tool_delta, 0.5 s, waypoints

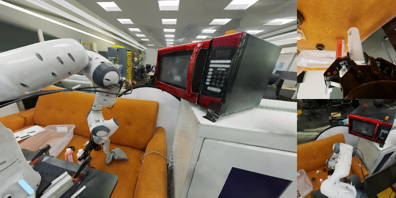R -431 656 558, -67 70 -22, 25 -6 -97, 50. Camera 817, 2 34 94, 100 -7 0

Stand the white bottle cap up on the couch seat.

R534482528502498498461
